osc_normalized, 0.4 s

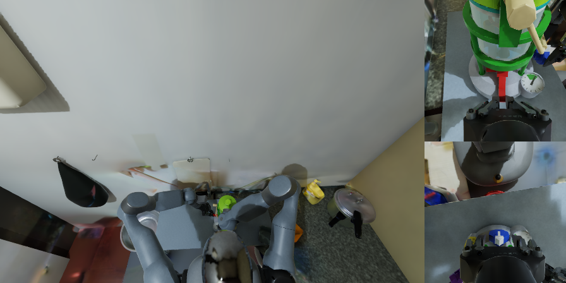R 294 -57 127, 16 -2 -99, 19 98 1, 55. L 401 14 94, -12 -53 -84, -98 20 1, 14. Camera -41 38 1313, 70 -3 -72, -5 -100 -1

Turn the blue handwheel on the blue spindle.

[0.004, 0.003, -0.025, -0.012, 0.003, 0.002, 0.47, 0.000, 0.000, 0.000, 0.000, 0.000, 0.000, 0.80]
